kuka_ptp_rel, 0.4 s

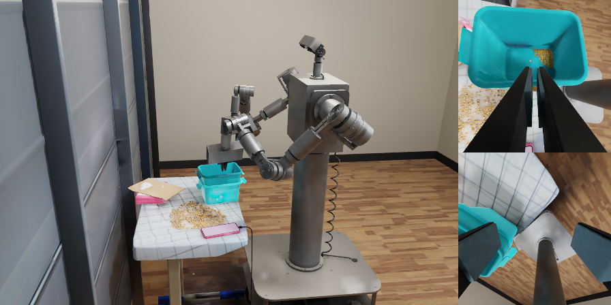R joints 148 -87 44 109 57 -130 -59, 345 -246 204, 8 8 -99, -68 -72 -12, 82. L joints -128 -105 139 -89 -38 93 15, 412 13 192, 1 -55 -84, -99 -14 8, 4. Camera 553 1716 885, -9 -93 -34, -100 10 0

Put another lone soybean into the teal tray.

L: PTP_REL {A1 -0.39, A2 -3.46, A3 10.08, A4 12.50, A5 4.85, A6 -12.20, A7 -1.94}
L: GRIP(0.0)
